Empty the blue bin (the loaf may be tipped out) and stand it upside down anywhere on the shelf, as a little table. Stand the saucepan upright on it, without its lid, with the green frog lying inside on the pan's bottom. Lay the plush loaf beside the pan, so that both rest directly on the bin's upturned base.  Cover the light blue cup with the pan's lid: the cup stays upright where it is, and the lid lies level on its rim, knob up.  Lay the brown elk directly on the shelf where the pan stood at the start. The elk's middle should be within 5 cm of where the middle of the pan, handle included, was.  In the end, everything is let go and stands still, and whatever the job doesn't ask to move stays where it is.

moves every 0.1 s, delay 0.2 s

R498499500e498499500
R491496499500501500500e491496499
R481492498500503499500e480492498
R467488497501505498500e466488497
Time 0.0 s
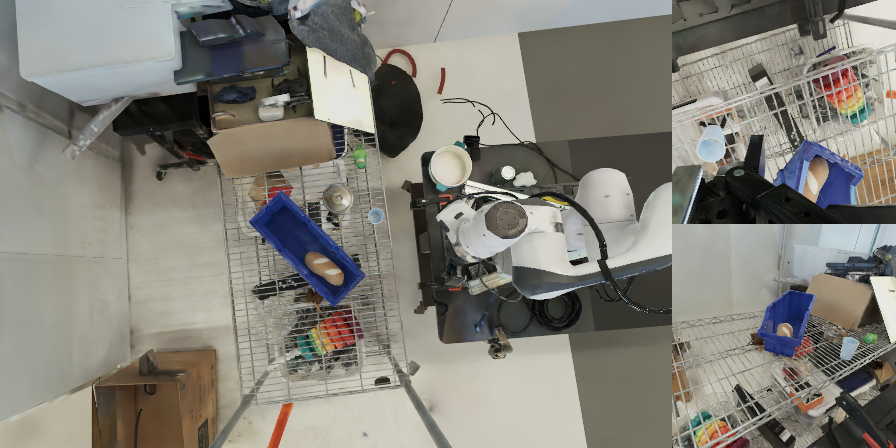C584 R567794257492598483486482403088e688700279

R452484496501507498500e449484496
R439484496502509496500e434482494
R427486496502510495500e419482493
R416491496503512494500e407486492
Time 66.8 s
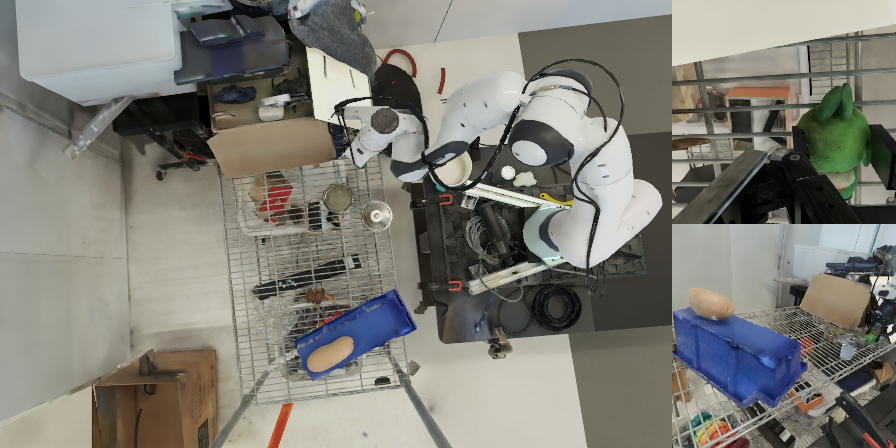C584 R519880341487599499599513506041e607734326

R503461480500500499460
R505449464500500499460
R507452452500500497490
R509459447500500494490
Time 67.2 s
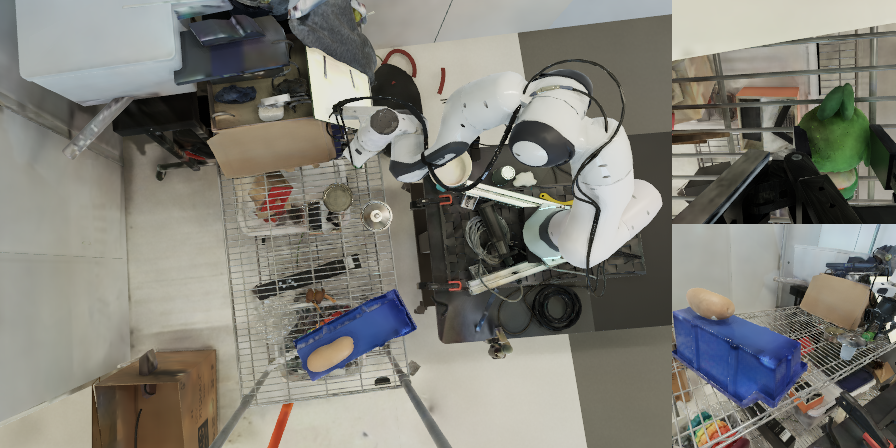C584 R516876340484599500599516506040e607732325

R509468448500501493490
R501481452500501492490
R494492457500501492490
R489499462499501492490
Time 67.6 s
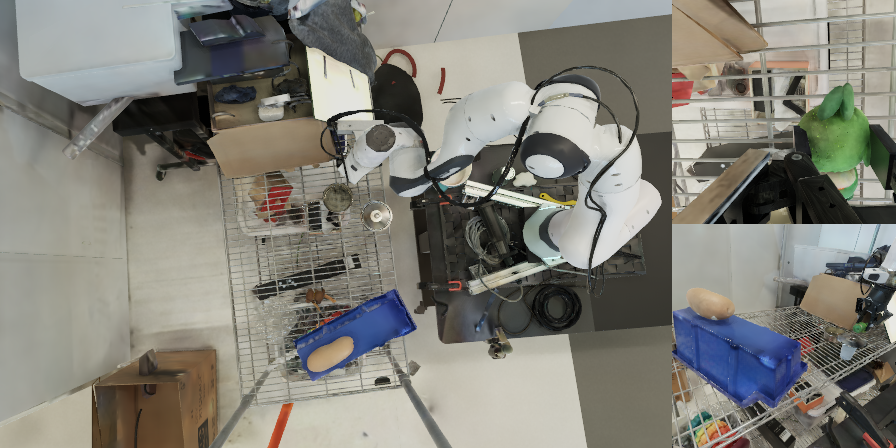C584 R512866326485599500599515507040e608726318

R490500474499501494490
R488503480499501494490
R489505485499502494490
R489506487499502494490
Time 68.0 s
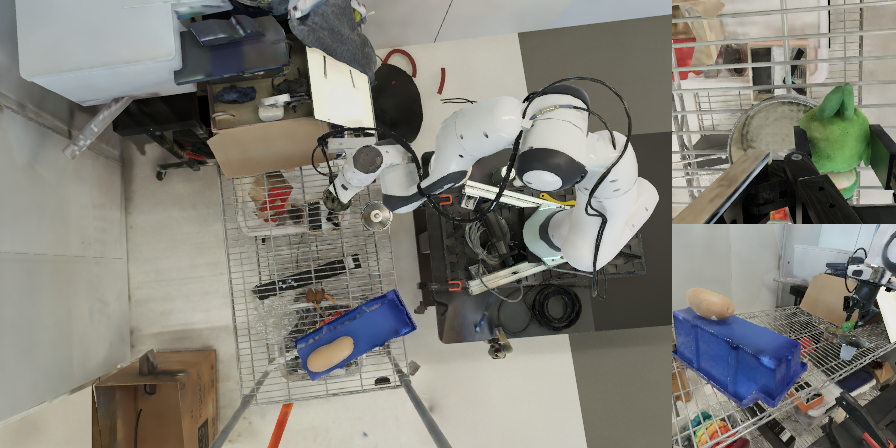C584 R508866314489599500599511507040e604726313

R490505488499501495490
R492504489499501495490
R495502491499501496490
R496501493499501496490
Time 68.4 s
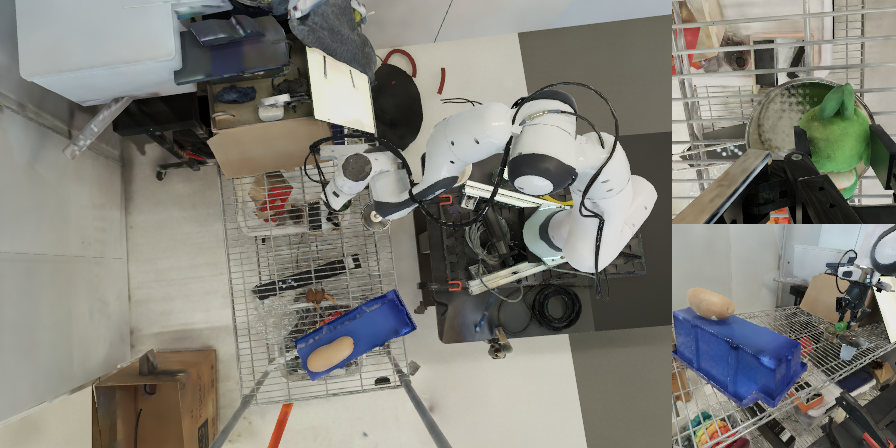C584 R504868310491600500599509507040e600729312

R498500494499501496490
R498500494499501495490
R498500493499502495490
R500499495499502496490
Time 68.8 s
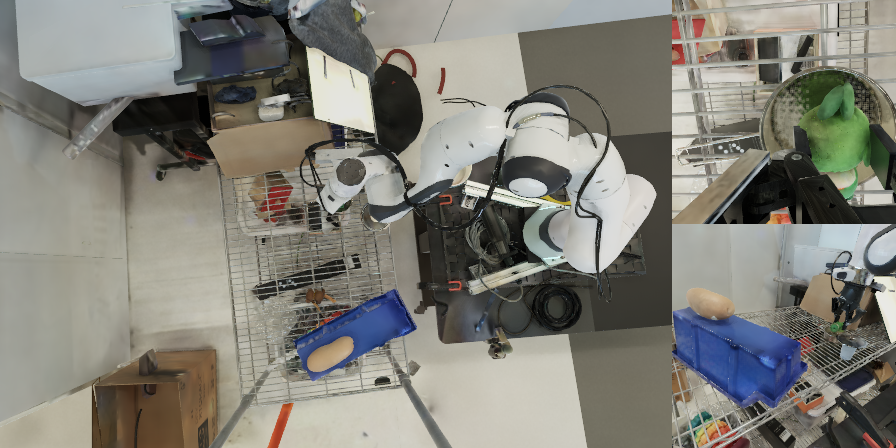C584 R501869308492600500599508508040e598731311

R502498496499501496490
R504498498499501496490
R505497499499501496490
R505496499499501496490
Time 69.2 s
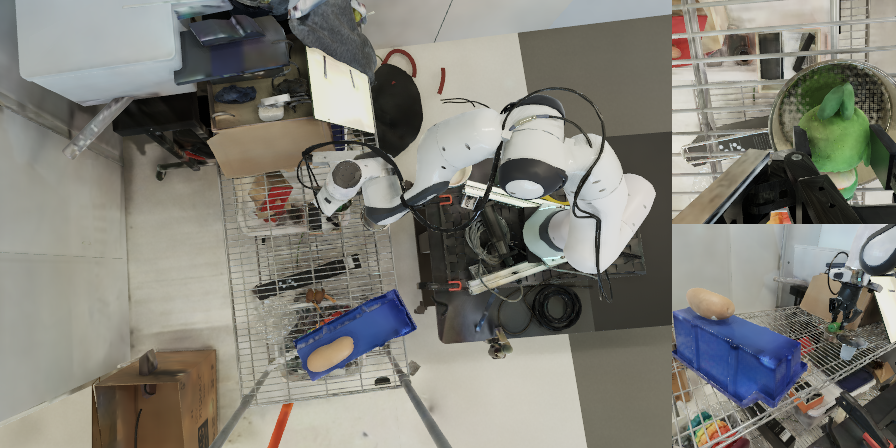C584 R500870306493600500599507507040e597732311

R506496499499501496490
R504496498
R503496498
R502497498
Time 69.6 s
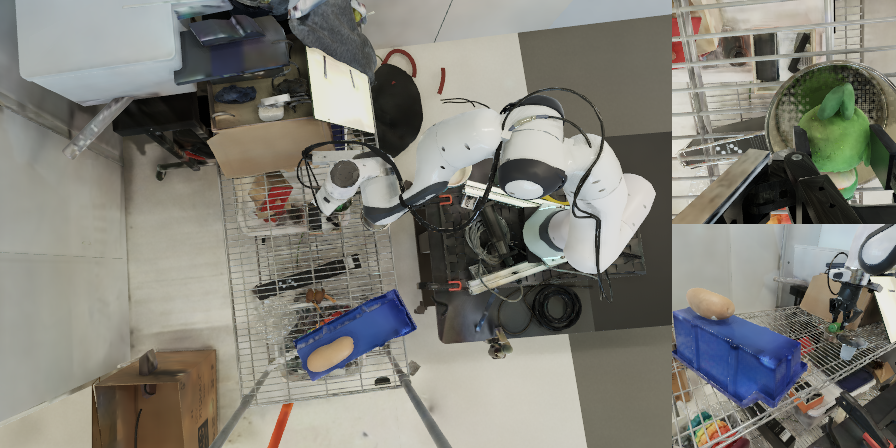C584 R500870307495600500600505506040e596733311

R502497499
R502497500
R502497500
R502497500
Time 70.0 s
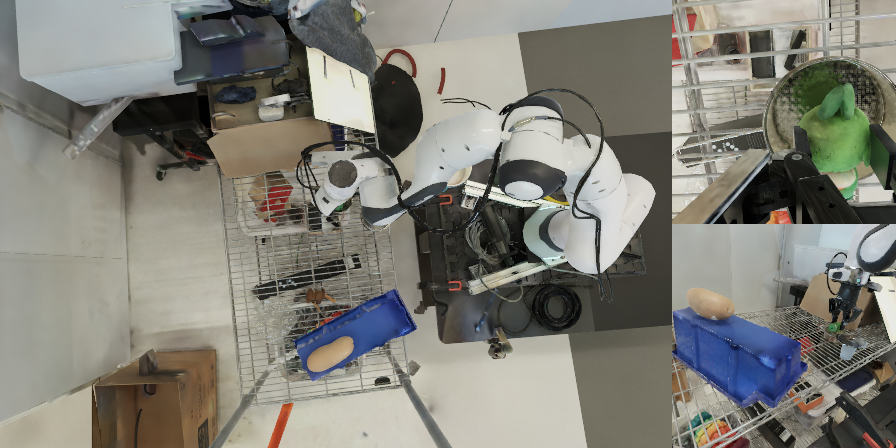C584 R500870306496600500600504506040e596733310

R502498500
R502499500
R502500499
R502500499
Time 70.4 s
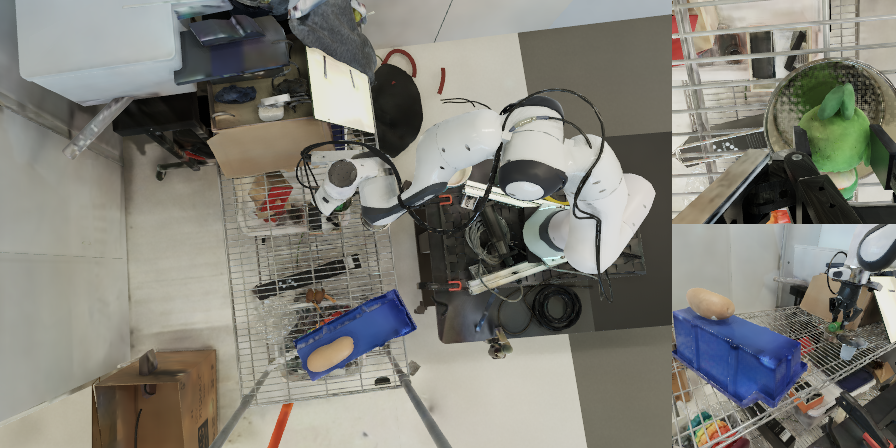C584 R500869306496600500600504506040e596732310

R502500499
R502500499
R502500500
hold
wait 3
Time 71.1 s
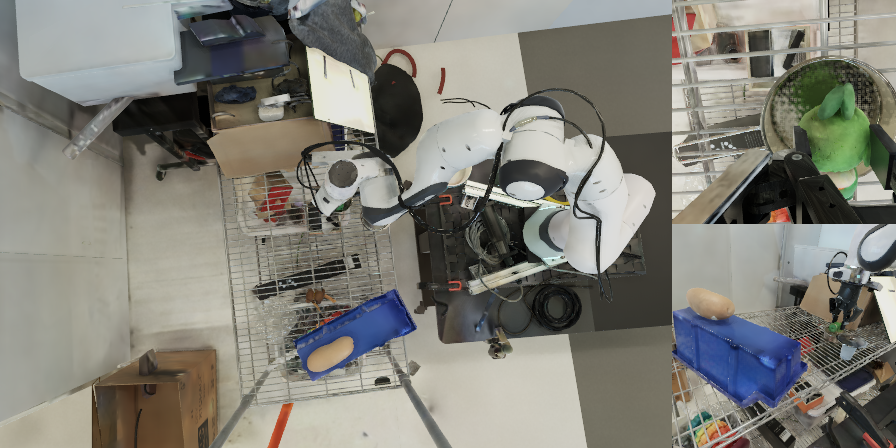C584 R501869306496600500600504506040e597732310

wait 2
R499508500
R499515501
R498520501
R497522502
R495523503
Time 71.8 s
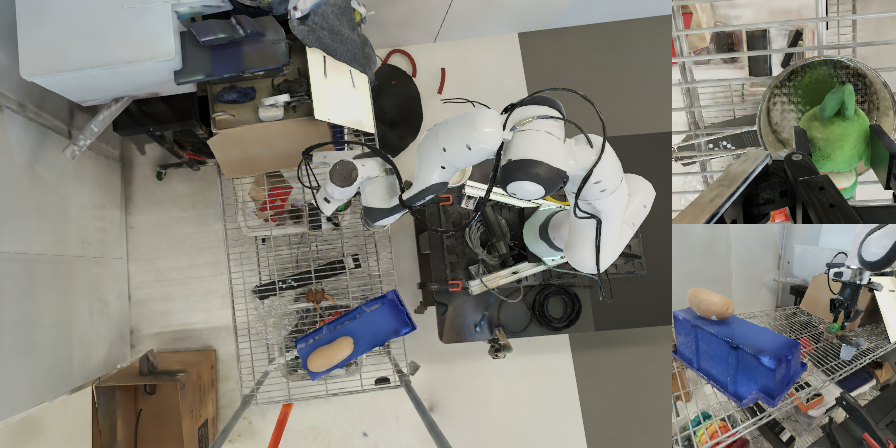C584 R502870306497600499600503506040e597732310

R492521503
R490520503501500503490
R489520504502500503490
R488520504502499503490
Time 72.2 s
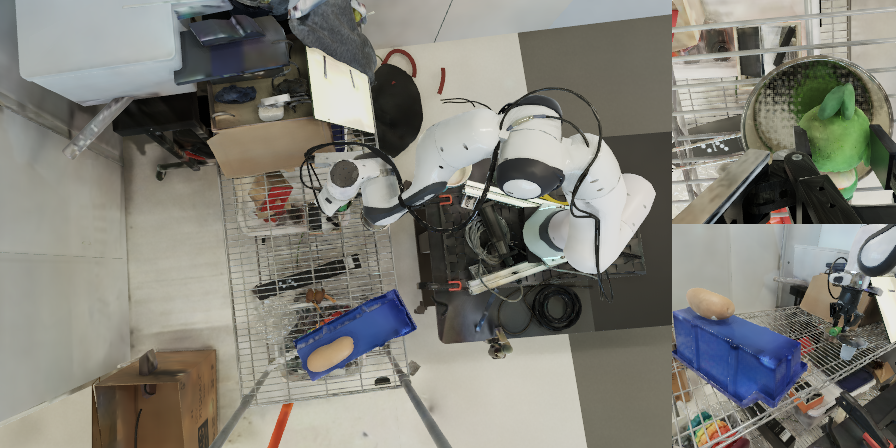C584 R504873306499600498600502506040e596734311

R488519504502499503490
R487516503502499503490
R487513504502499503490
R487511504503499503490
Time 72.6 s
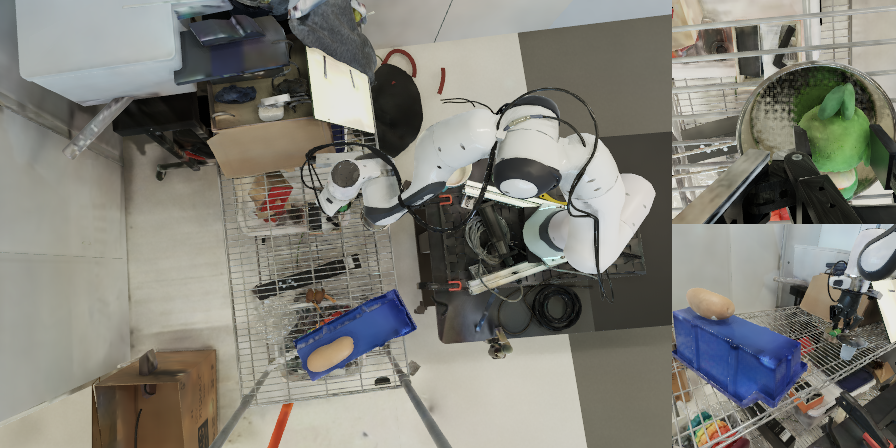C584 R504876306498600498600502506040e595735311

R487510505503499503490
R489510503502500502490
R492507502
R495504501
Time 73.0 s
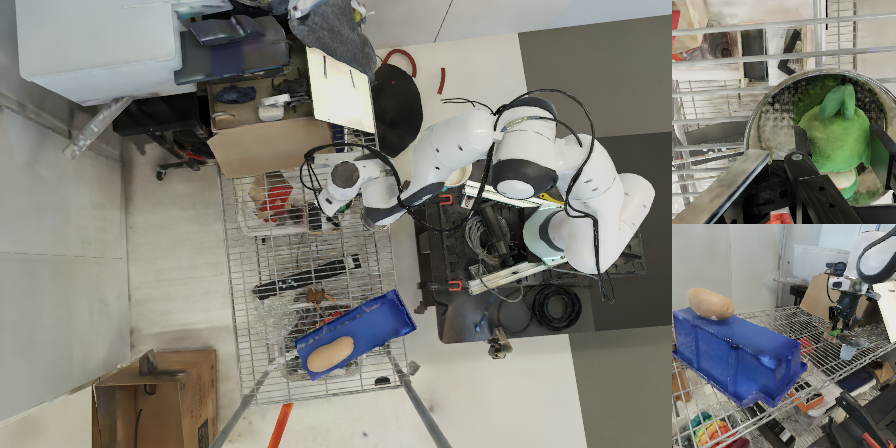C584 R502878306497600499600503507040e594737311

R498501501
hold
R502501500
R503501500
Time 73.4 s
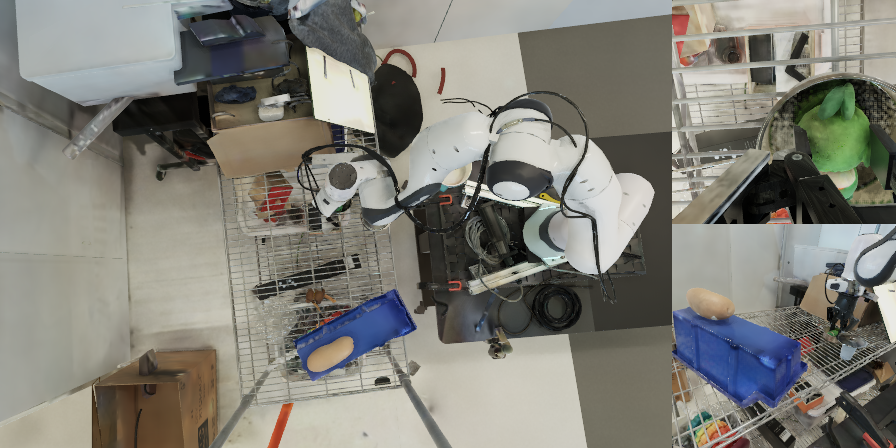C584 R500879307496600500600504507040e593738311

R503501500
R503501500
R503501500
R503501500
R503501500
R503501500
R503501500500500500514
R503501500500500500511
R503482500500501500511
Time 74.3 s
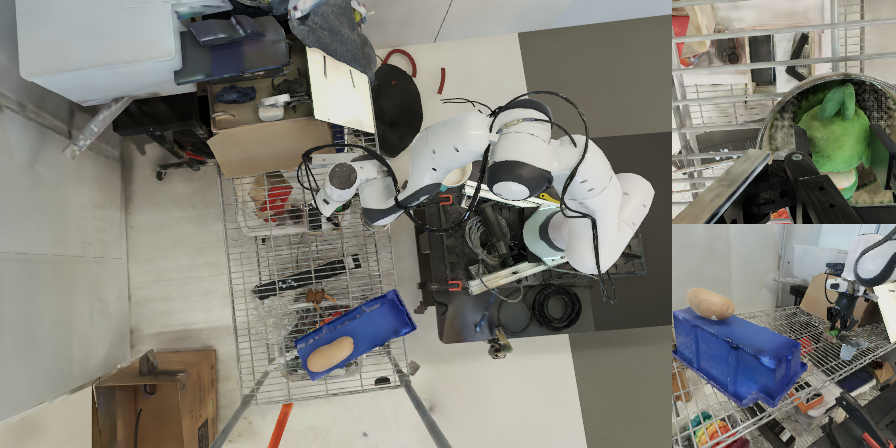C584 R500879307496600500600504506040e593738311

R503463499500501500505
R498452498500508500506
R497447496500515500506
R499454494499521498505
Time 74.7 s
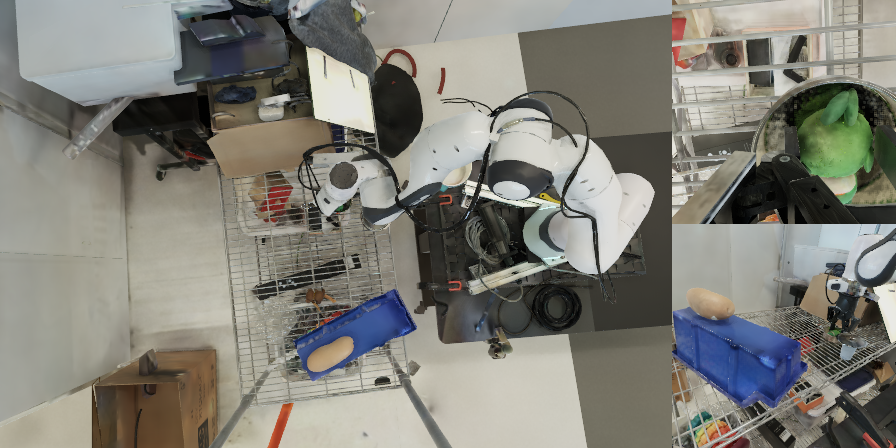C584 R500878307495600500600505505051e593738311

R500464492498524497500
R500474491498525497500
R498480491498526497500
R497482493499527497500
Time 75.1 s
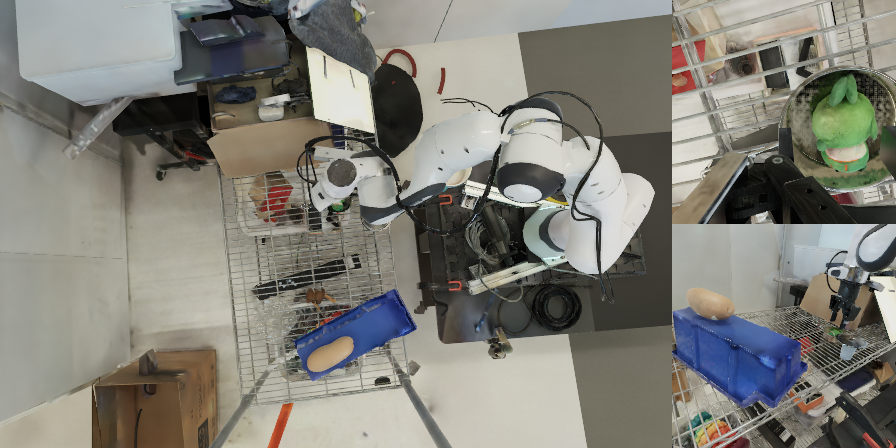C584 R498868307494600501599506485057e596732309

R495482494499527497500
R492481495499527497500
R491480495499527497500
R490480495499527497500
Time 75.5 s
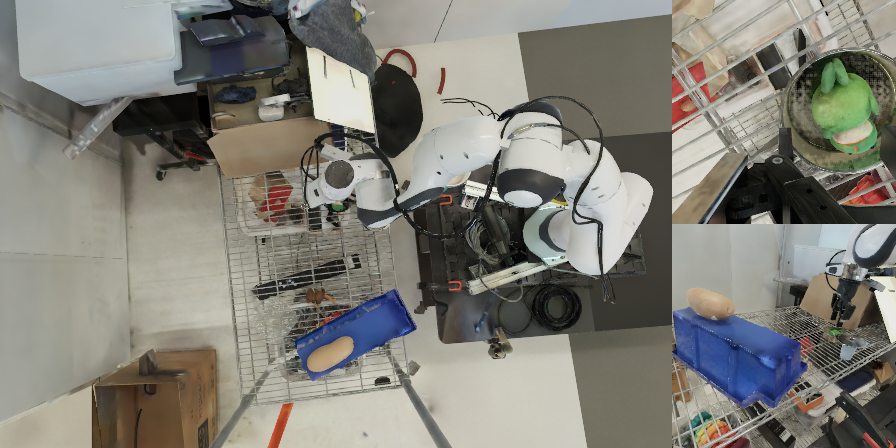C584 R497867306495600500591505460057e595732306

R490481495499527497500
R490481494499527497500
R491481494499526497500
R491482494499526497500
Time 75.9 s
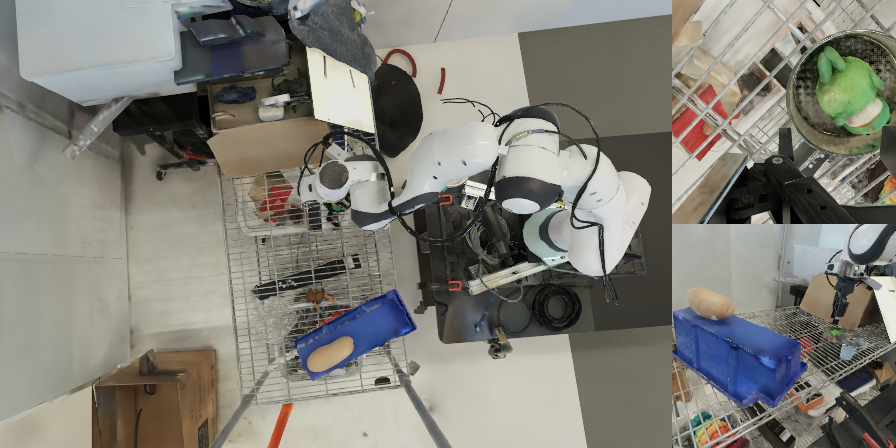C584 R495866305496600501577504437057e594732303

R491482493499527497500
R490482493498527497500
R490482492498527497500
R490483492498527497500
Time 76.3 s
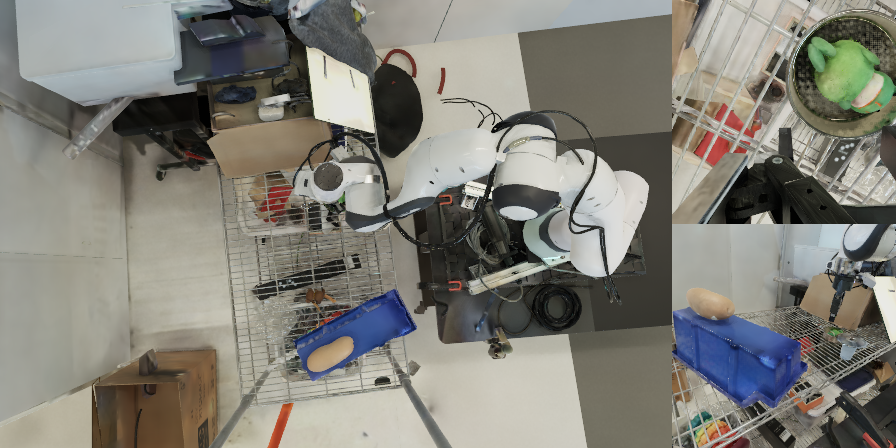C584 R492864305497600502558503418057e592732301

R490484492498527497500
R492486492498519497500
R494488492498511497500
R496490493498505498500
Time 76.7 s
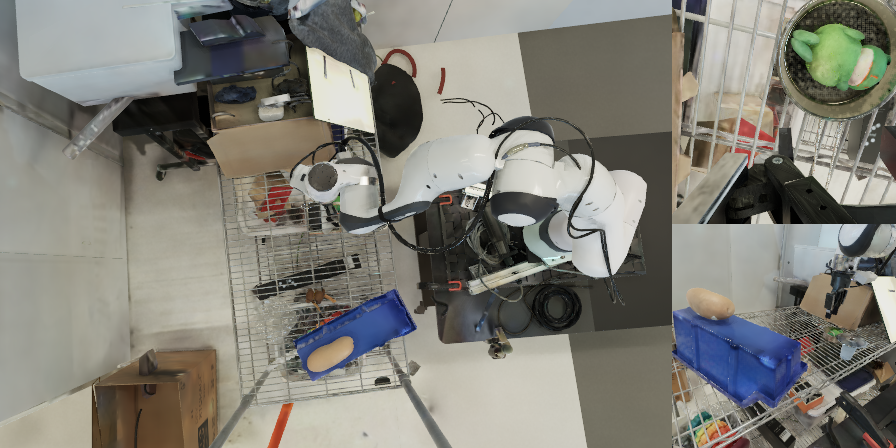C584 R490862305498600502534502406057e591732298

R497491494498502498500
R497491494498501498500
R497491493498501498500
R497492494
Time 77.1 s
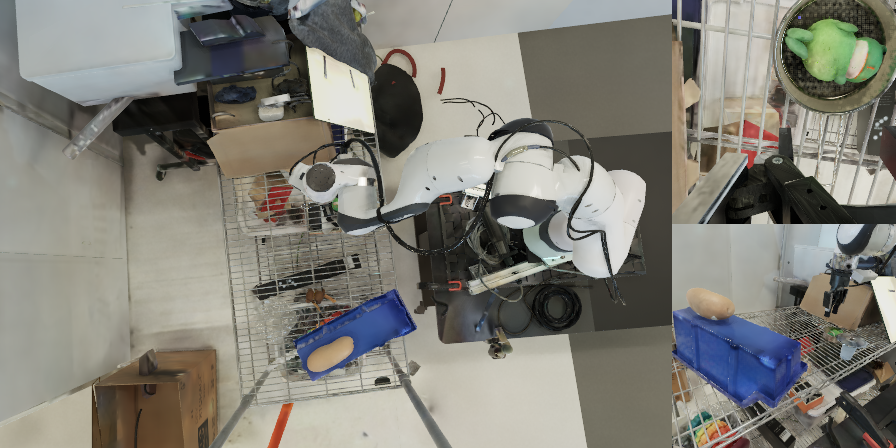C584 R490861304499600502528502404057e591732297

R498494495
R499497498
hold
hold
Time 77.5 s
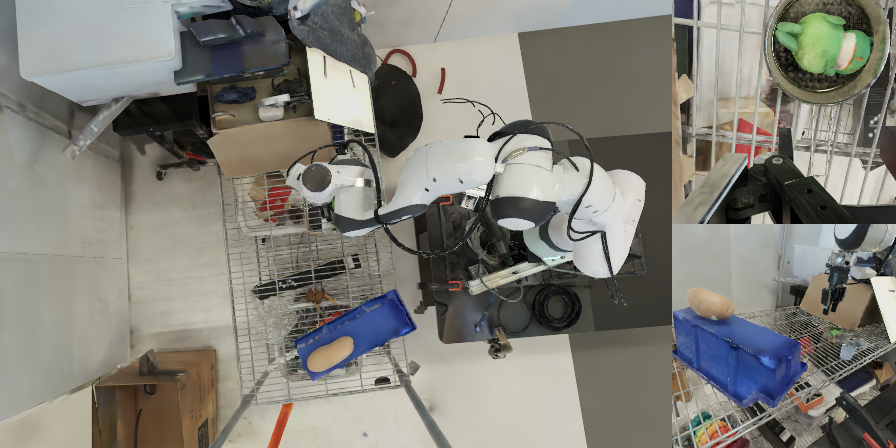C584 R489859303500600501527501404057e591732296

R501501501
hold
hold
hold
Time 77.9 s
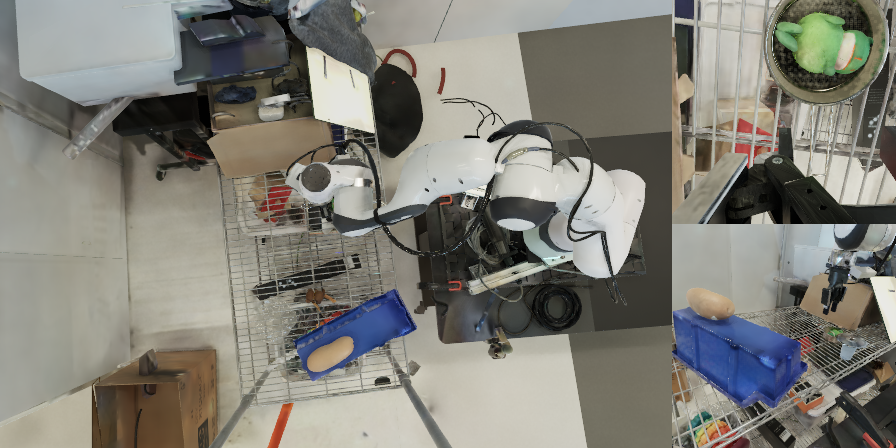C584 R489859303500600501527501404057e591732296

hold
R495514498499501500484
R489528497499503500484
R488528497500503500488
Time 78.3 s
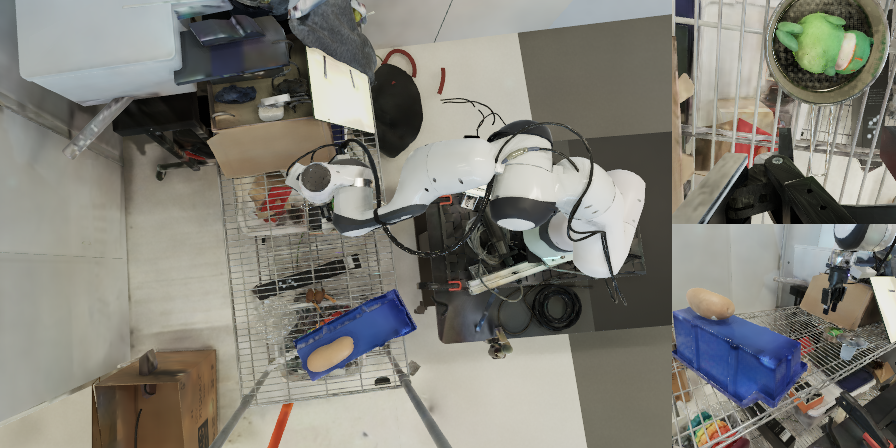C584 R489859303500600501528500404055e590733296

R484533497500503501500
R482534497500504502500
R483532498501504502500
R484530500501503503500
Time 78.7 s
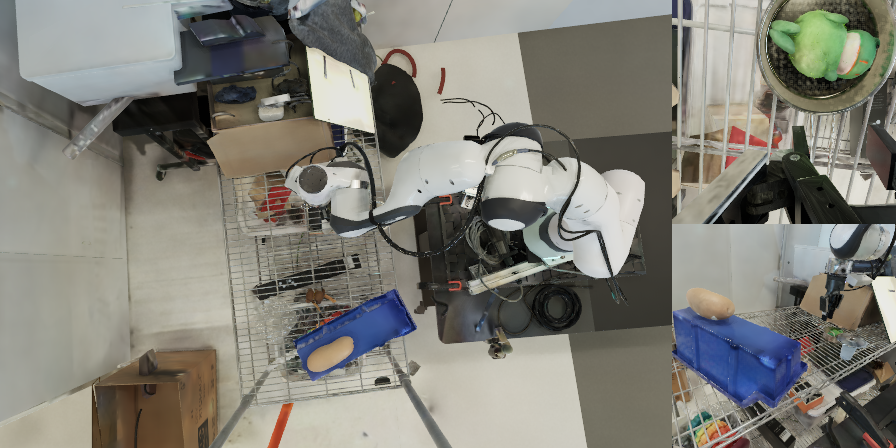C584 R488867302503600499527499404042e587738296

R486528500501503503500
R488526501501503503500
R489518501501502503500
R489511501501502503500
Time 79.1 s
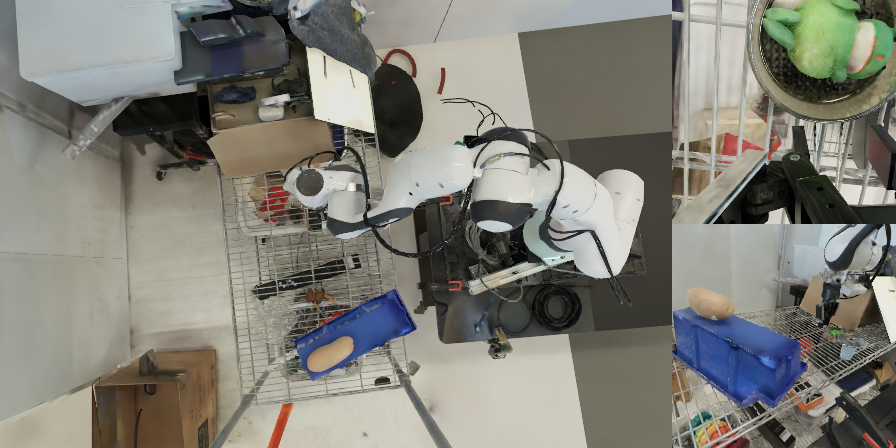C584 R487876301503600499526498404042e584744296

R490504501502502504500
R490501501502502504500
R491500501502502503460
R492500501502502503460
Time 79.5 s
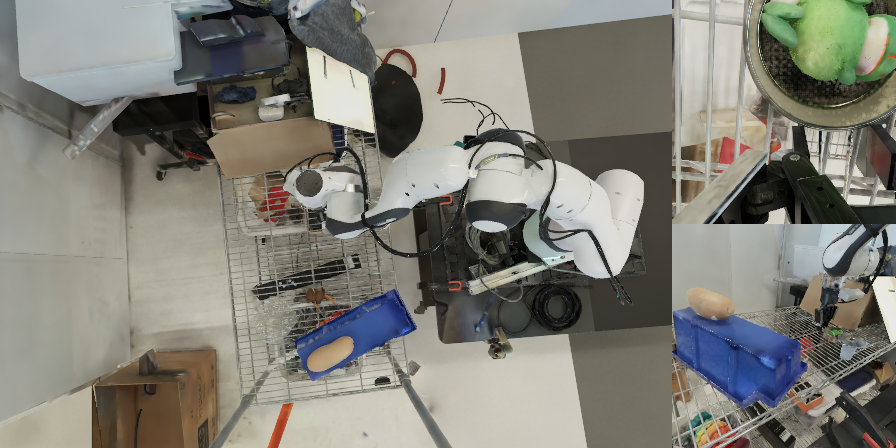C584 R486879301503600499526498403042e583747296

R494501502502502502461
R496502502501501502472
R499489501501500501481
R501475500501500501482
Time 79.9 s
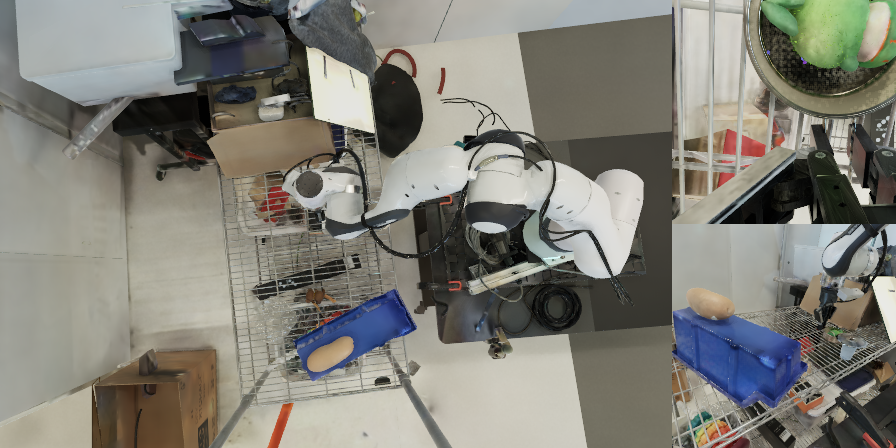C584 R484878301501600499524499403018e583747296

R508457492500501500482
R516441485500503499490
R529431473500504498490
R541427464500506497490
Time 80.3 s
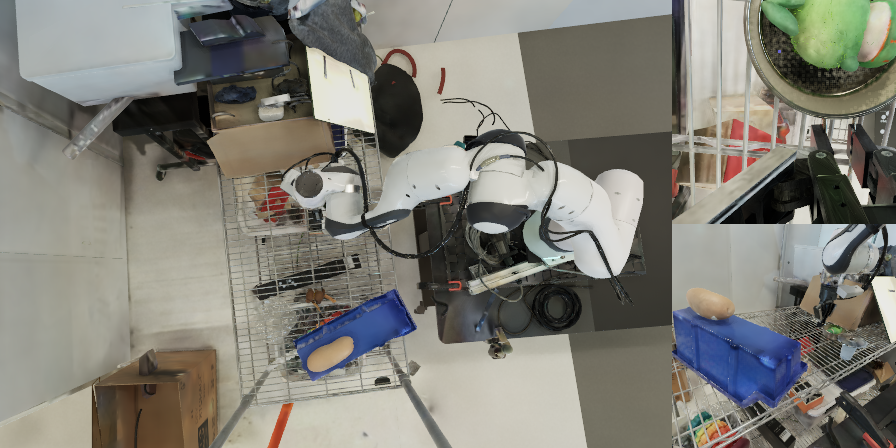C584 R482874301498600500523501403018e584745295

R541445470499504496490
R547451464499508496490
R549455458498511495490
R548462453498515496490
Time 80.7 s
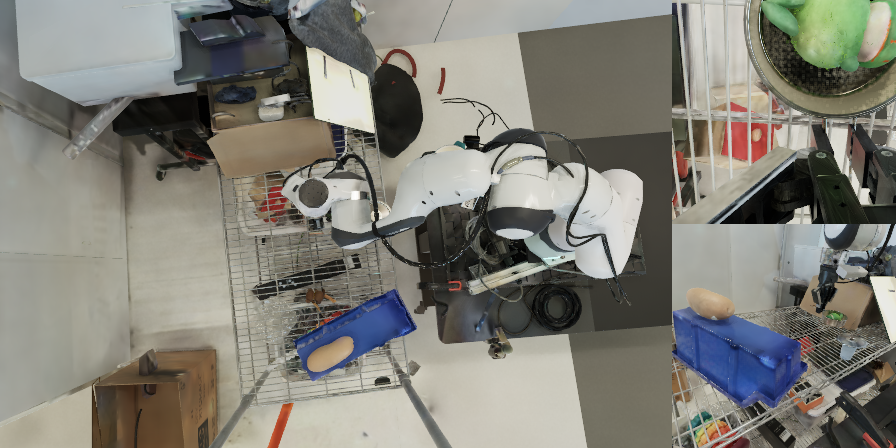C584 R484857293496600502518502402018e590732291

R546467450498516496490
R543472451498517496490
R541477453498518496490
R539481454498519496490
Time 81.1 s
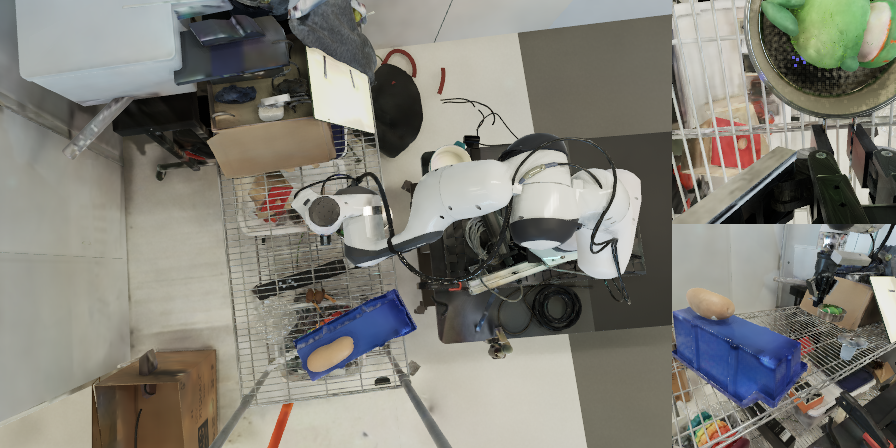C584 R492849281497600501504502400018e596722286

R536484459499517497490
R535485459499518497490
R534485459499518497490
R532485462499518498490
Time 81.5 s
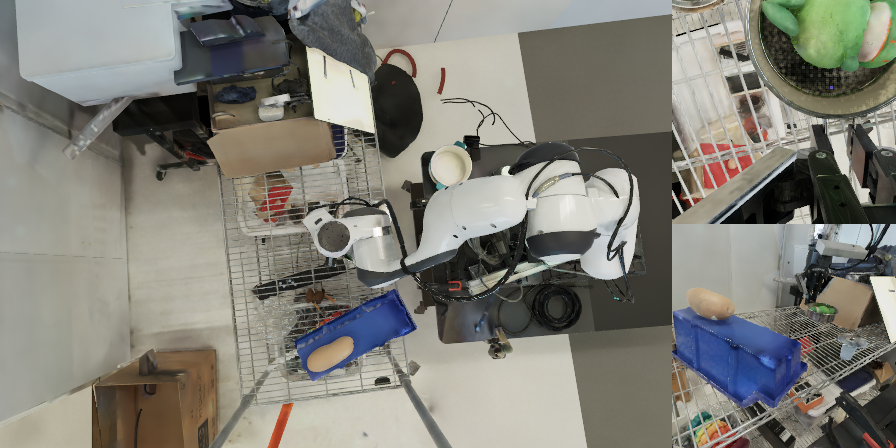C584 R498845267498600501487501401018e600718280

R531485461499518498490
R531485460499519498490
R530486463499518498490
R531486462499518498490
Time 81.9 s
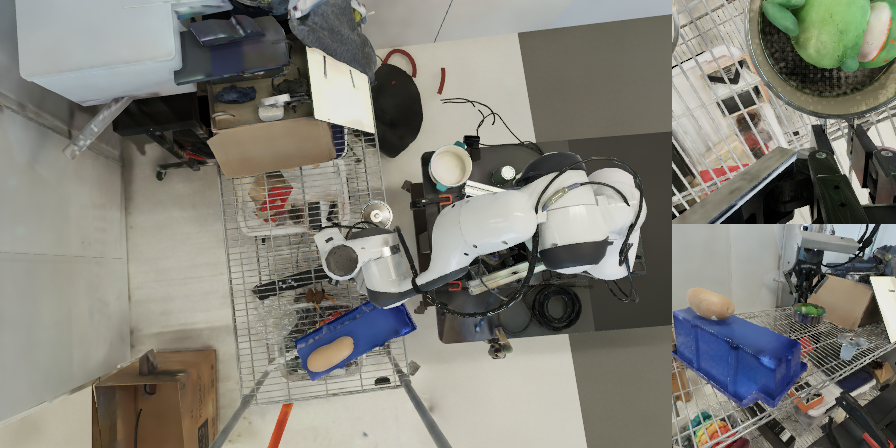C584 R502843254498600501469500405018e603715275

R531485461499519498490
R530486464499518498490
R530486463499518498490
R531486463499519497490
